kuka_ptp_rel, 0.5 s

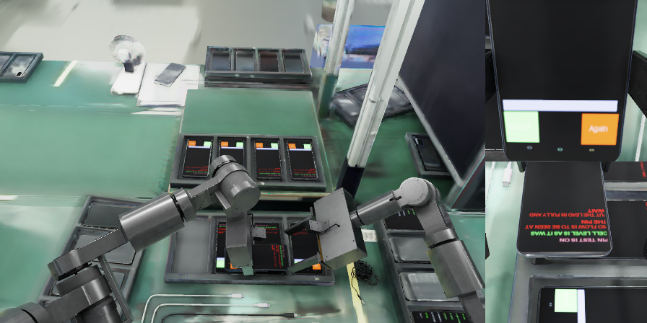R joints 147 -78 -115 -57 72 92 -68, 549 -100 90, 0 71 -70, 100 1 1, 94. L joints -138 -106 150 -61 -39 90 28, 546 8 59, 0 -18 -98, -100 -2 0, 74. Camera 23 47 914, 71 -2 -71, 0 -100 3

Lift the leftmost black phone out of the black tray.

R: PTP_REL {A1 -0.44, A2 -1.72, A3 -0.94, A4 1.17, A5 -0.86, A6 -1.99, A7 -0.21}
R: GRIP(93.9)
L: PTP_REL {A1 0.01, A2 0.00, A3 0.00, A4 -0.05, A5 0.00, A6 0.00, A7 0.00}
L: GRIP(62.0)
